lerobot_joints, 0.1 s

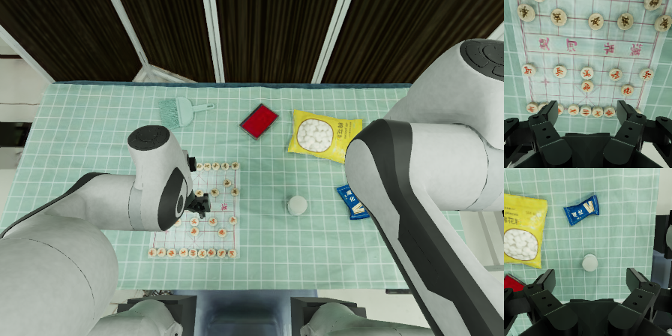R joints 1 -41 -1 -152 0 112 45, 335 -249 323, 2 1 -100, -100 1 -2, 85. L joints 10 -20 -31 -165 -21 136 -52, 281 153 121, -19 -2 -98, 10 -100 0, 70. Camera 119 -11 861, 38 -1 -93, 2 -100 2
{"right_j1.pos": 0.6, "right_j2.pos": -41.0, "right_j3.pos": -0.7, "right_j4.pos": -152.3, "right_j5.pos": 0.1, "right_j6.pos": 112.3, "right_j7.pos": 45.5, "right_grip.pos": 100, "left_j1.pos": 10.1, "left_j2.pos": -19.8, "left_j3.pos": -30.7, "left_j4.pos": -165.3, "left_j5.pos": -20.9, "left_j6.pos": 136.1, "left_j7.pos": -51.6, "left_grip.pos": 82}

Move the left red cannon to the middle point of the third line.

{"done": true}
